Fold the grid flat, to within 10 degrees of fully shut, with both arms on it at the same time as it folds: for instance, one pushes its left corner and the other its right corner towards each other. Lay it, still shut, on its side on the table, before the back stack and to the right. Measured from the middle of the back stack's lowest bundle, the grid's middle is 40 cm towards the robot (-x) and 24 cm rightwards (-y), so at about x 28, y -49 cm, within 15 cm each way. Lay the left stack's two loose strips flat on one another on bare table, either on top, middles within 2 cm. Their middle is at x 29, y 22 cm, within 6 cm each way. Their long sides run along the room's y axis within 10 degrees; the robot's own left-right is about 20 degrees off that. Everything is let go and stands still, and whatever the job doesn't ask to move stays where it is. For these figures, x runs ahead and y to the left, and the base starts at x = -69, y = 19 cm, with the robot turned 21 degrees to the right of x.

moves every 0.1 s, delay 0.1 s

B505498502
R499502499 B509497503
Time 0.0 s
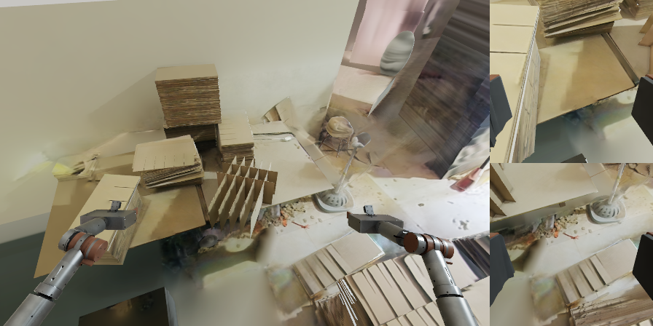C545 R616695379498568573600503500072e621648248 L389692381501565576600501498072e383647249 E500545

R499501499 B514495504
B517494505
B518493505
B518492505
B518492505
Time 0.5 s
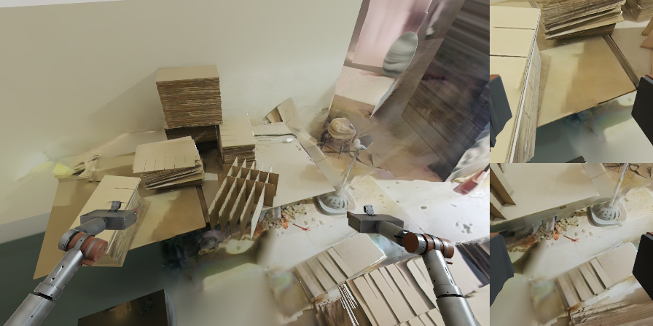C544 R612696379498568574600503501072e618649248 L386692380500565576600501499072e380648247 E500545

B518492505
B518493505
B518493505
B518493505
B518492505
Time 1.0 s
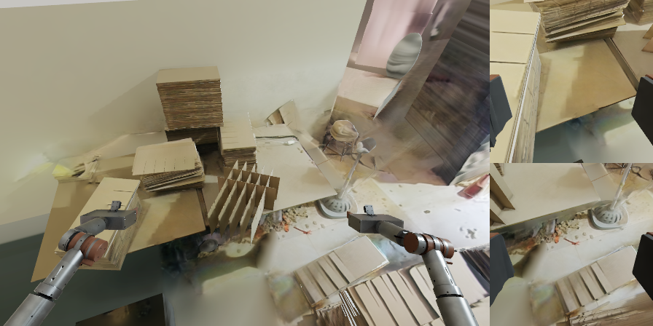C544 R615693379498568574600503500072e620646248 L388690381501565576600501499072e382645248 E500545

B518492505
B518492505
B518493505
B518493505
B518493505
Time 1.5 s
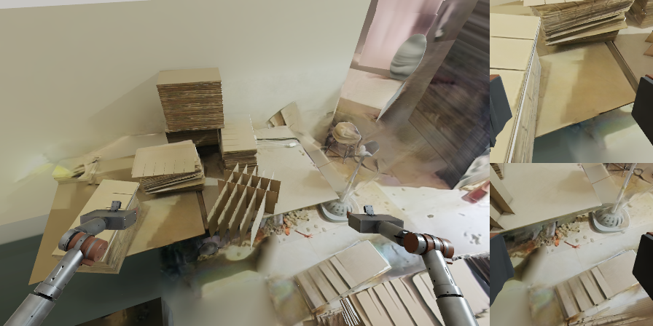C544 R611697377499568574600503499072e615650245 L384693381501565576600501498072e377649248 E500545

B518492505
B518492505
B518492505
B518493505
B518493505
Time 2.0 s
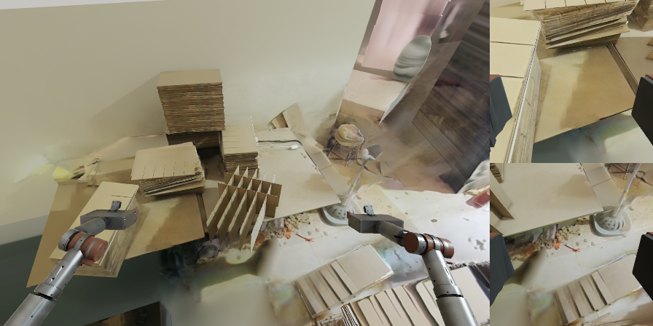C545 R611697378498568574600503500072e616650246 L384693380501565576600501499072e378649246 E500545

B518493505
B518492505
B518492505
B518492505
B518493505
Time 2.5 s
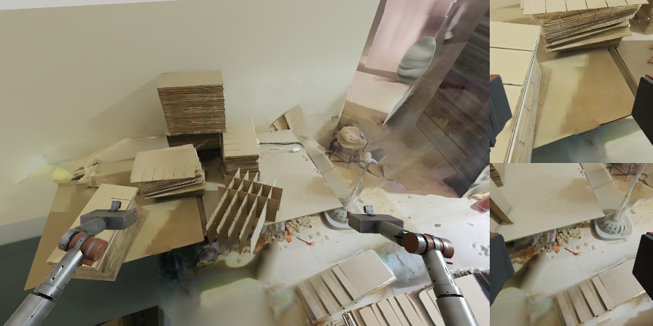C545 R610698378497568573600503501072e616651246 L383695378500565576600501499072e378650245 E500545

B518493505
B518493505
B518492505
B518492505
B518492505
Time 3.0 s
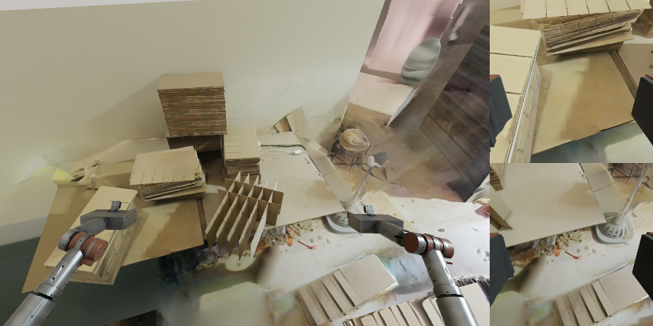C544 R614696380497568573600503501072e621649249 L387692380500565576600501500072e383648247 E500545

B518492505
B518493505
B518493504
B518493505
B518492505
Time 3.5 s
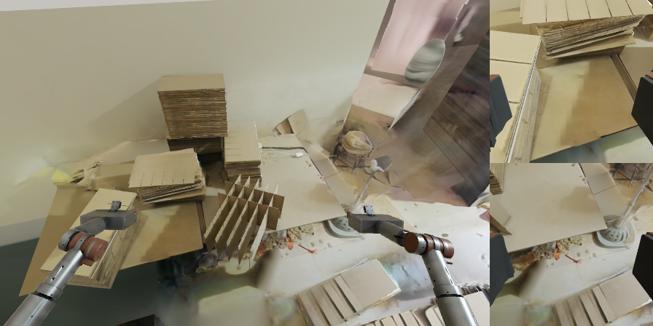C544 R612698378498568574600503500072e618651247 L386694381501565576600501498072e380650248 E500545

B518492505
B518492505
B518492505
B518493505
B518493505
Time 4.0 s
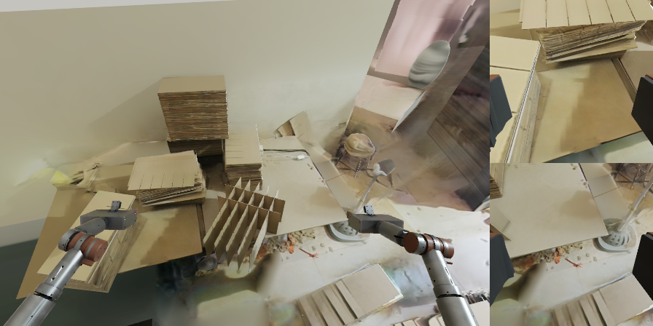C545 R611698378497568573600503501072e617651246 L385695378500565576600501499072e379650245 E500545

B518493505
B518492505
B518492505
B518492505
B518492505
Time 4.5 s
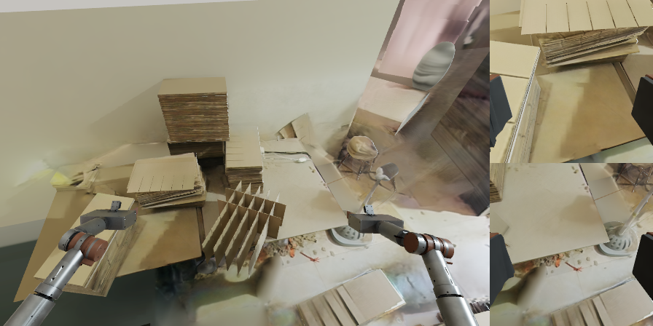C546 R609700376498568574600503500072e614653244 L383696378501565576600501498072e376652245 E500545

B518493505
B518493505
B518493505
B518492505
B518492505
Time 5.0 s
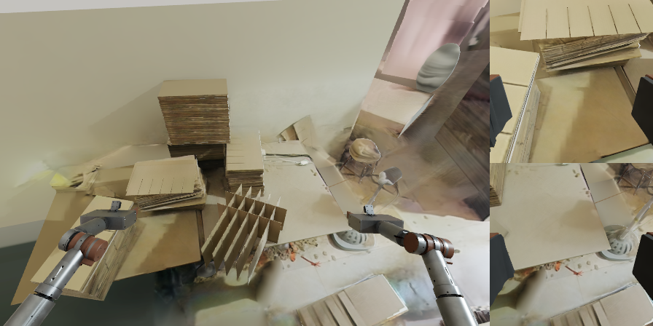C545 R612697376498568574600503500072e617650244 L385694378501565576600501499072e379649245 E500545

B518492505
B518492505
B518493505
B518493505
B518493505
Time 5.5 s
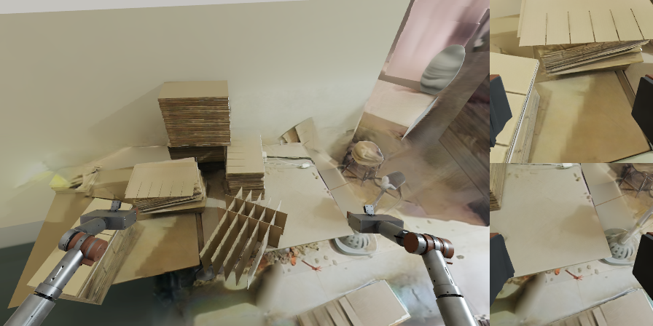C545 R611697377498568574600503500072e616650246 L384693379501565576600501499072e378649246 E500545

B518492505
B518492504
B518492505
B518492505
B518492505
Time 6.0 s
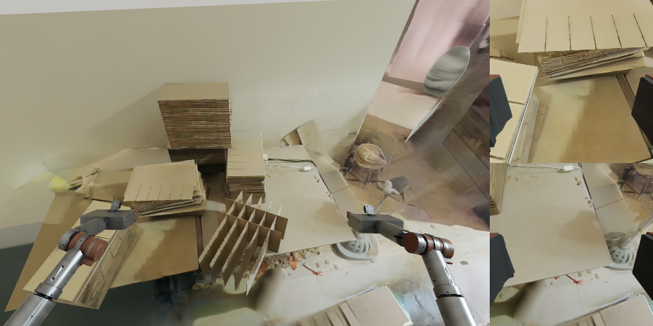C544 R612696378498568574600503499072e616649246 L385693381501565576600501498072e378648248 E500545

B518493505
B518493505
B518493505
B518492505
B518492505
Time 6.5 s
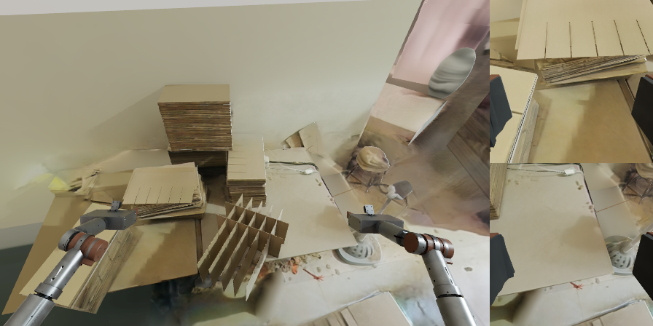C546 R615700373499568574600503499072e619653241 L388697377501565576600501498072e381652244 E500545

B518492505
B518492505
B517493505
B517493505
B517493505
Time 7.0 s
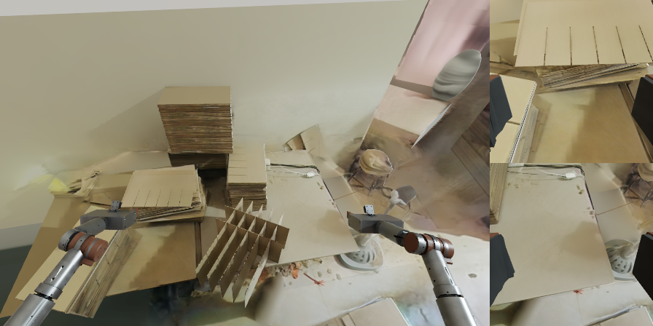C544 R610696381497568573600503501072e617649250 L383692382500565576600501499072e379648249 E500545

B518492505
B518492505
B518492505
B518492505
B513494503
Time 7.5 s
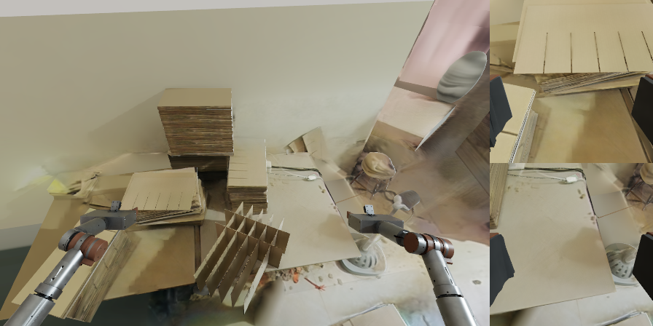C545 R611695375498568574600503500072e616648243 L384692377501565576600501499072e378647244 E500545

B509496502
B504497501
hold
hold
hold
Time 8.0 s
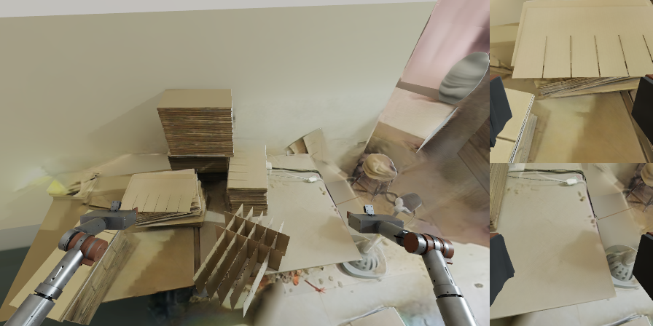C545 R614699377497568573600503501072e619652247 L387695377500565576600501499072e382651244 E500545

hold
R495498501498501500500 L504497497498501500500
R491495502497502501500 L509495494497502501500
R482488505495503502500 L519491488494503502500
R475485507492505502500 L526488482491505502500
R467479511490507503493 L534484478490507502492
R461477512488507503493 L538481475488507503492
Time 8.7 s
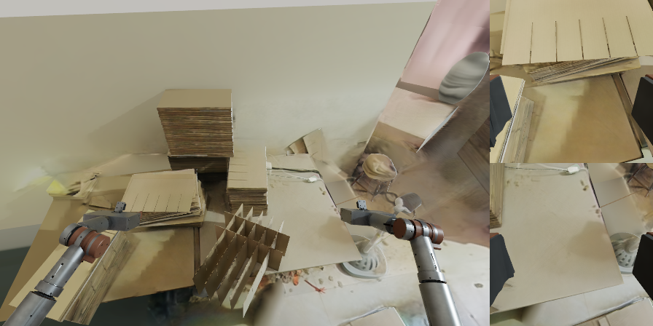C545 R605695378500577564600505494070e608651255 L395692370502575567600503494069e383651246 E500545

R460474514489507503494 L539479475487507503494
R460474513489507503495 L540479476487508503500
R460475513488507503494 L541479476488508503495
R459475513488507503495 L540479475488508503500
R459474513488507504495 L540479475488508503495
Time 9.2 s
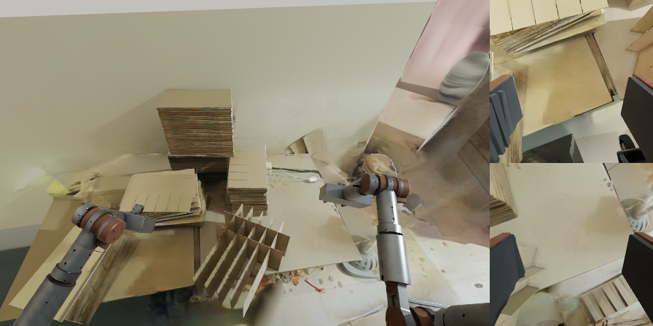C545 R585684383504590543597506478059e585642278 L416682355504590544597506478059e392651257 E500545

R460474513488507504500e483468545 L540480476487507503495
R460474513489507503494e488466544 L541480476487507502494
R463475513489507502495 L541479476488508502500e525490530
R462475512488507503495 L540479476488508503495e523488530
R460474512488506503500 L539479476488508503500
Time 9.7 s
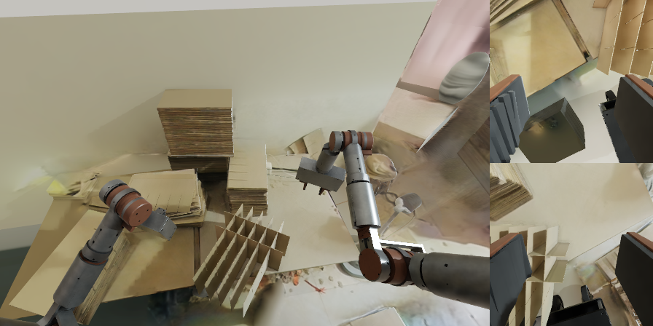C545 R564673388503598520593505462050e573623301 L438672340503598519593504463049e407647272 E500545

R465476511490506502500e494451538 L536481479489507502500
R470479510491505502500e500453534 L531484482490506502500
R482484508494503502500 L521489487494504501500e506490518
R488488505497502501500 L513492492497502500500e493494517
R495495503 L504497497
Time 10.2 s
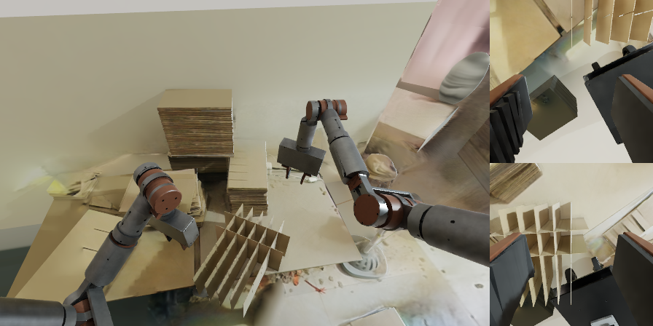C545 R548663392500600502589501453048e569601317 L454664329501600501588499453047e419642281 E500545

R499498501
hold
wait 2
R500507500e500506501 L500507500e501506501
R500514500e500513501 L500513500e501513501
R500518500e501516501 L500518500e500516500
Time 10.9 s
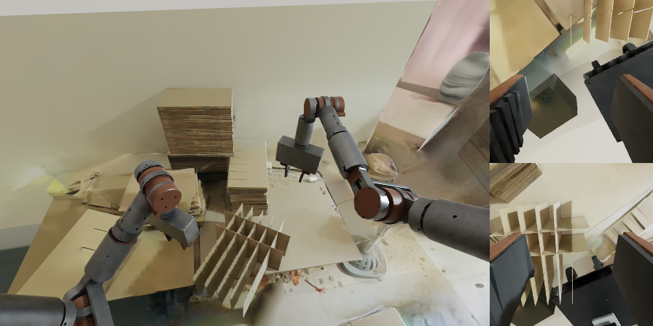C545 R547663393500600501588501453048e569599318 L455664329501600500588499453047e419642283 E500545

R500517499e500517501 L500517500e501518502
R500518500e500518501 L500518501e501519502
R500517500e500517501 L500518500e501518501
R500518500e500517501 L500518500e501518501
R500518500e500517501 L500517500e501518501
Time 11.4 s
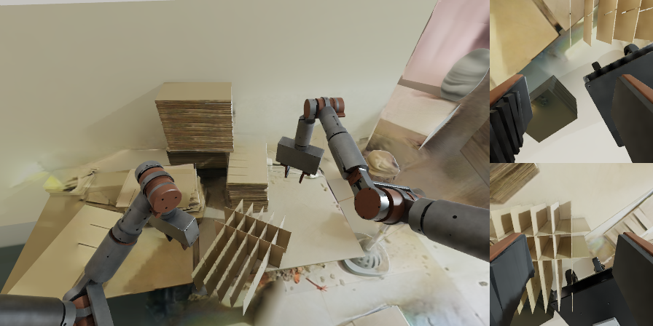C545 R545662394500600501588500453048e566597319 L452662331501600500588499452047e415640285 E500545

R500518500e500516501 L500518500e501518501
R500518501e500516501 L500518500e501518501
R500518500e500516501 L500517500e501518501
R500518500e500517500 L500518500e501517501
R500517500e500517501 L500518500e500517501
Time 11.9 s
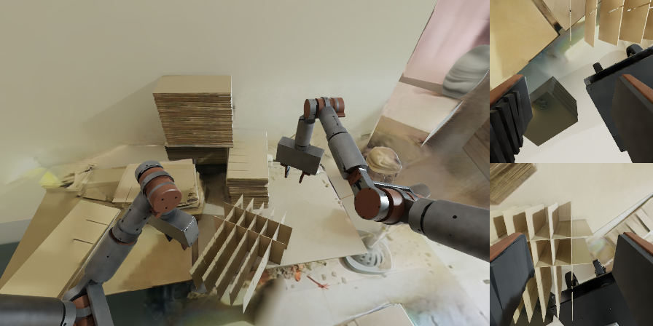C545 R547664393500600501588500452048e568600318 L454664330501600500588499452047e417642285 E500545

R500517500e500517500 L500518500e501517501
R500518500e500517500 L500517500e501517501
R500518500e500517500 L500517500e501517501
R500518500e500517501 L500518500e501518501
R500517500e500517501 L500518500e501518501
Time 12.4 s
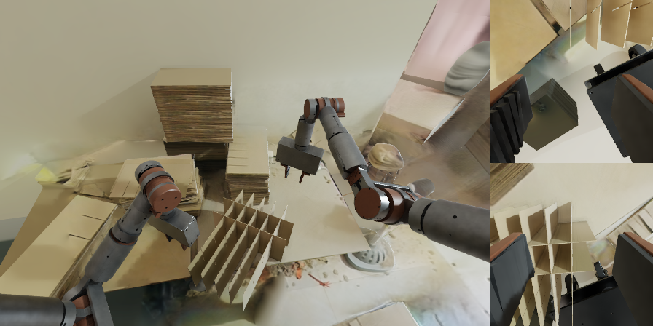C545 R547659393500600501588501452048e568595319 L454660331501600500588499452047e417637285 E500545

R500517500e500517501 L500518500e501518501
R499518500e500517500 L500518500e500517501
R500518500e500517500 L500518500e500517501
R500517500e500517500 L500517500e501517501
R500518500e500517501 L500517500e501517501
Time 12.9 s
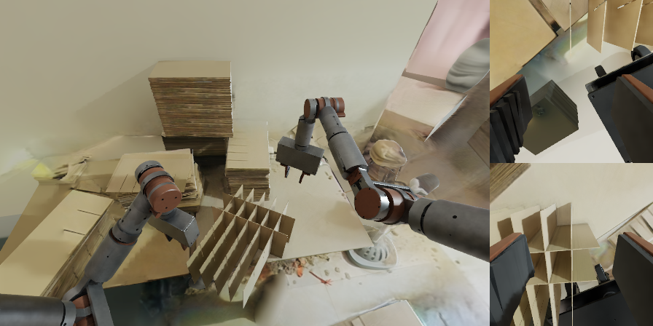C545 R549663393500600501587501452048e569598319 L455663331501600500588499452047e418641285 E500545

R500518500e500517501 L500518500e501518501
R500518500e500517501 L500518500e501518501
R500518500e500517501 L500518500e501518501
R500517500e500517501 L500518500e501517501
R500517500e500517501 L501518500e501517501
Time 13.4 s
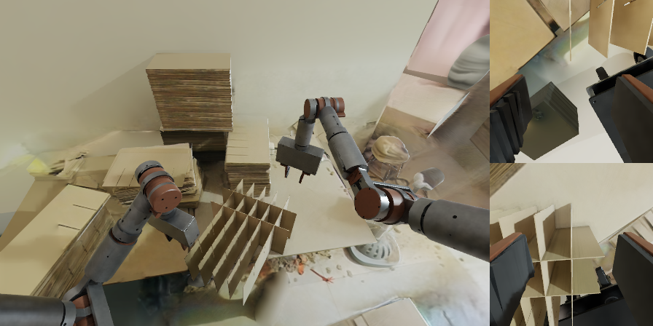C545 R545662393500600501587501452048e566598318 L452663331501600500587499451047e415640285 E500545

R500518500e500517500 L500517500e500517501
R500518500e500517501 L500517500e500517501
R499517500e500517501 L500518500e501518501
R500511500e500511501 L500512500e501512501
R500506500e500505500 L500506500e501505501
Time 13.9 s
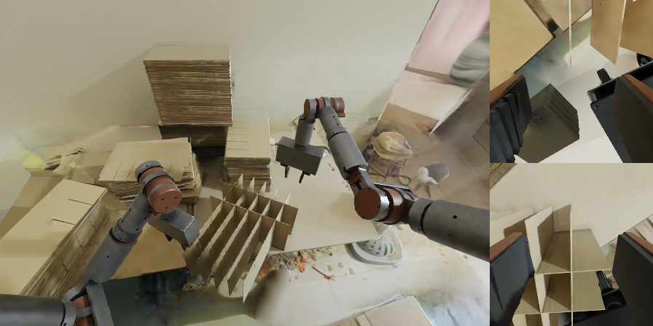C544 R546660393500600501587500451048e566596319 L452661332501600500587499451047e415638286 E500545

R500503500e499502500 L500503500e501503501
R500503500e499503501 L500503499e501503501
R499503500e500504501 L500503500e501504502
R500503500e500505501 L500503500e502505503
R501503500e499506500 L500503500e502505503
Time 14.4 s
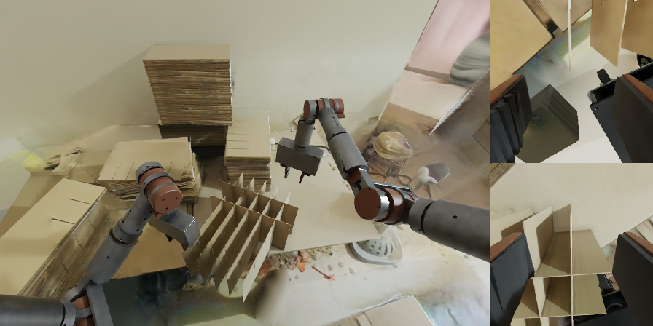C544 R546661394500600501587501451048e566596319 L452661332501600500587499451047e415638286 E500545

R500503500e498506500 L500503500e502506504
R499504500e499504500 L500503500e501504502
R500503500e500503500 L500502500e501503501
R500503500e500504501 L500503500e501504502
R500502500e500504501 L500503500e501504502
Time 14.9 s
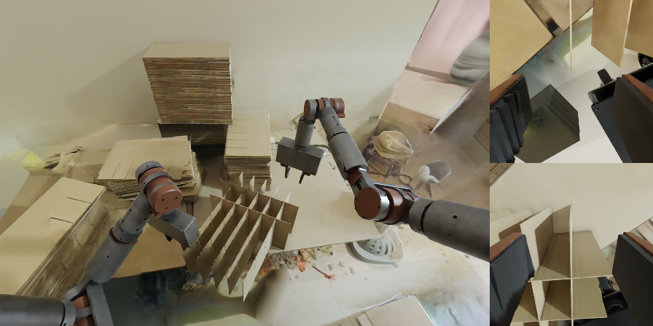C545 R548663395500600501587501451048e568598320 L454663333501600500587499451047e417640287 E500545

R500502500e499505500 L500503500e502505502
R500503500e499506500 L500503500e502506503
R499504500e500505500 L500504500e501504501
R500503500e500503500 L500503500e501503501
R500503500e499504500 L500503500e501504502
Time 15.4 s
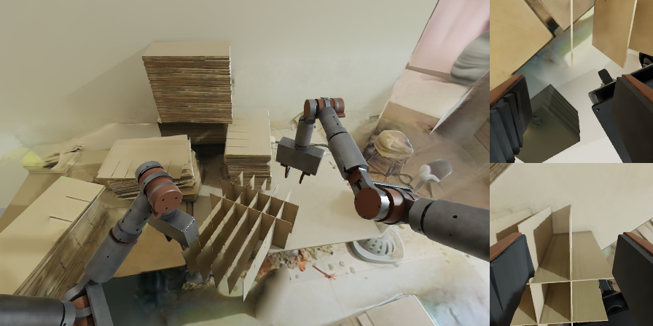C543 R551658397500600501589500454048e573593323 L459658332501600500589500454047e423635286 E500545

R500503500e499505500 L500502500e502504503
R500503500e499505500 L500503500e502505503
R500503500e500503500 L500503501e501503501
Re500501500 Le501501501
Re500500501 Le501500501
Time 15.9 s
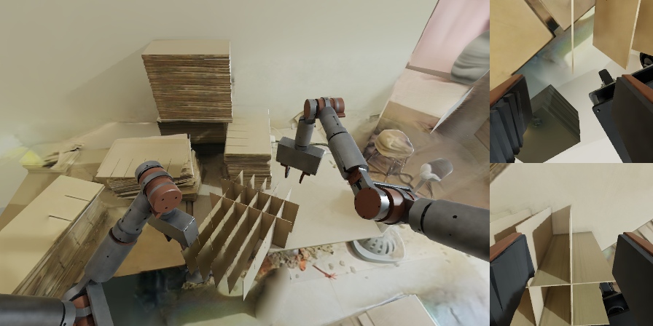C543 R551658397500600501589500454047e573593323 L458658332500600500589500454047e423635286 E500545

Re500500501 Le501500501
Re500500501 Le501500501
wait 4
R500503501500500500494 L501503500500500500495
R501506501500500500494 L501506501500500501495
R501512502499500500494 L502511502499499501494e485501507
R501517503499500500495 L502516502499499500495e479502508
R501522501500499500493 L500521502500500500492
R501524502500499501494e509502504 L500524502500500500493
